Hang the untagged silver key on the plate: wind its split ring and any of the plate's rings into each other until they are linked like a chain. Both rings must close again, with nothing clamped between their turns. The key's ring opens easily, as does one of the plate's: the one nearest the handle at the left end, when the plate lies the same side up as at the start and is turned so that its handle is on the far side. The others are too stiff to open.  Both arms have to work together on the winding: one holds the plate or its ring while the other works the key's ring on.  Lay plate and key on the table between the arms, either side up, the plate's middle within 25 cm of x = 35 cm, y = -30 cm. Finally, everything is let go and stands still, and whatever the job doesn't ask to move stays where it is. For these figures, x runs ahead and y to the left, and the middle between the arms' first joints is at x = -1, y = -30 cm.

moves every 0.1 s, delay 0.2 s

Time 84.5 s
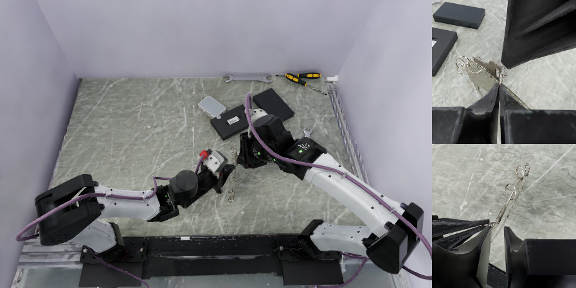C559 R528688354456574550589528537015 L525694350574507566567499426002

R503501495477517503500 L500498504522500522499
R503501494477516503500 L500498504522500521499
R504502493480514502500 L501496504522500521499
R504502493483512502500 L501496504522500521499
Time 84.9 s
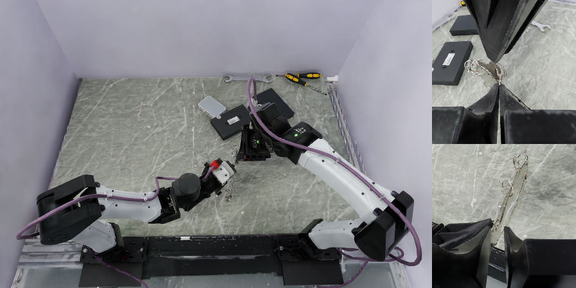C559 R528688355460582541592536517015 L524694350574508567563526427002

R504503493488508501500 L501495504517500515499
R503502493492505500500 L501494505511500509499
R503502495495503500500 L501494504506499504499
R503501496497502500500 L501494504503499501499
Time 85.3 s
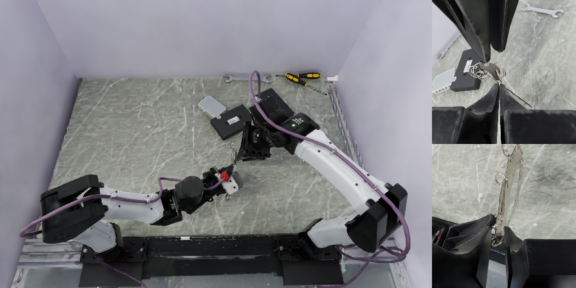C559 R529688355462586534592539505015 L524695350574509567555548432002

R503501497 L501494504
R503501498 L502494503
R503501498 L502495503
R502501499 L501496502
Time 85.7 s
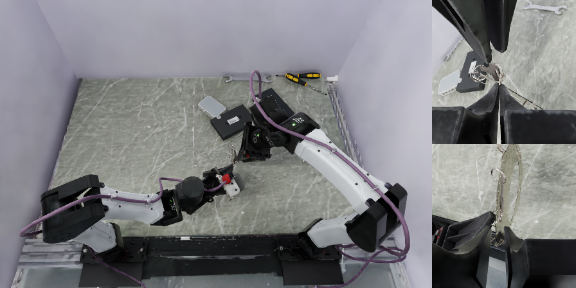C559 R529688354462586533592539503015 L524694350574508567555551433002

hold
hold
hold
R499503501
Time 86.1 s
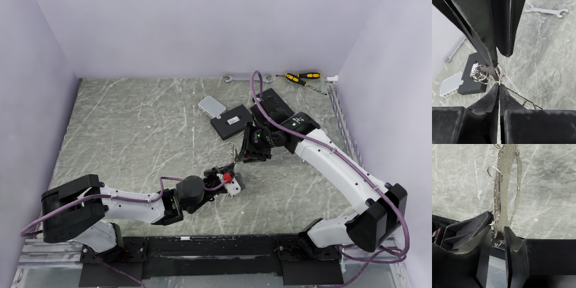C559 R529688354462587532592539502015 L525693351574508567555551434002

R498505502
R497507503
R495510504
R495510504500500500495
R495511504500500499495
R496510503500500499492
R497509502
R498508502
R498508501
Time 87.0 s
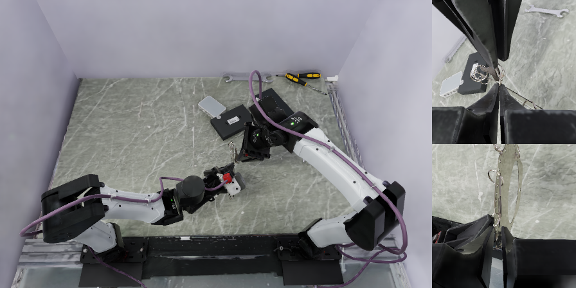C559 R529689355462587532592539501005 L525693351574508567555551434002

R498508501
R499506501
R499503501
hold
